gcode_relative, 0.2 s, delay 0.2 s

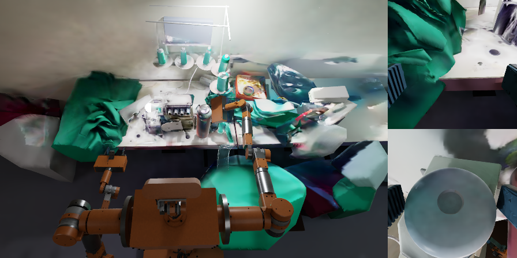R 712 -161 82, 23 67 -71, -95 0 -31, 87. L 458 389 78, 92 0 -39, -2 -100 -4, 88. Camera -120 -44 1336, 50 -3 -87, -2 -100 2

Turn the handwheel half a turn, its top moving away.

T1 G91 G1 X-3.1 Y-10.6 Z12.3 A-0.1 B-2.4 C0.2 S88.0
